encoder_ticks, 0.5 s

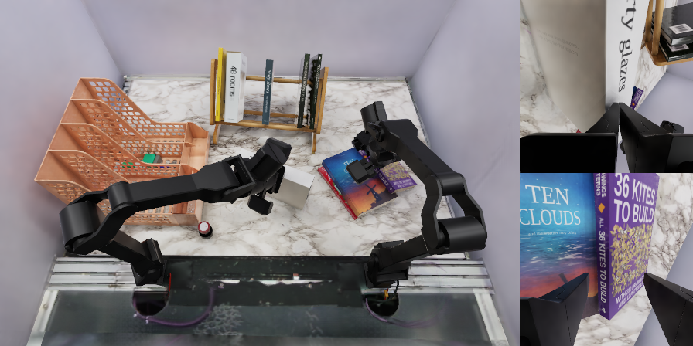R joints 7 84 60 -54 23 -22, 293 -338 112, 23 -37 -90, 39 -81 43, 50. L joints -63 84 60 -19 -14 -118, 226 -40 169, 54 -51 -67, 65 -26 72, 0. Camera -169 17 853, 50 0 -87, 1 -100 1
2131,3007,2733,1430,2310,1801,50,1336,3006,2727,1829,1888,707,0

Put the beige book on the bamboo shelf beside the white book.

2131,3007,2733,1430,2310,1801,51,1376,3071,2903,1608,1971,693,40
